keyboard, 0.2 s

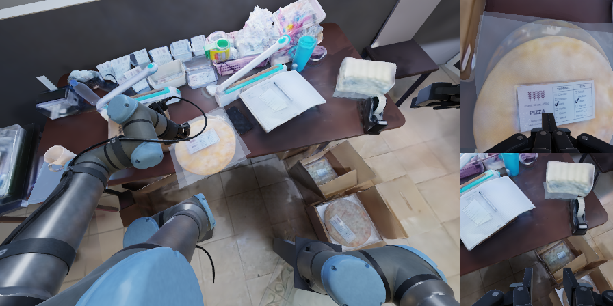R 381 314 231, 9 86 50, 99 -1 -16, 38. L -233 633 346, 25 94 23, 86 -32 40, 0. Camera 749, -7 92 39, 100 8 0

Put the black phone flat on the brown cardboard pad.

L> d5 r2 w30 k1 q1 j2 x1
